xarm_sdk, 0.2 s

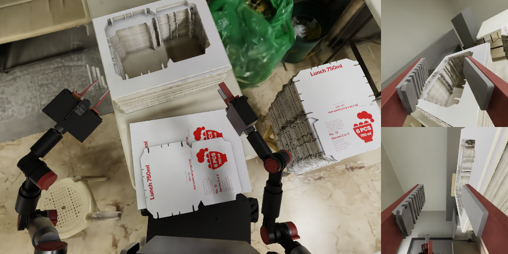R 558 -49 307, 84 55 0, 0 0 -100, 39. L 509 329 386, 81 -59 -3, -52 -69 -50, 38. Camera 199 17 1141, 26 4 -97, 6 -100 -2
right.set_servo_cartesian([558.3, -49.1, 307.1, -89.9, -0.1, -56.7])
right.set_gripper_position(476)
left.set_servo_cartesian([509.3, 328.6, 386.0, -93.6, -59.8, -122.9])
left.set_gripper_position(461)

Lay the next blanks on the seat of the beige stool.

right.set_gripper_position(469)
left.set_servo_cartesian([519.4, 350.5, 356.8, -88.5, -59.4, -122.8])
left.set_gripper_position(470)
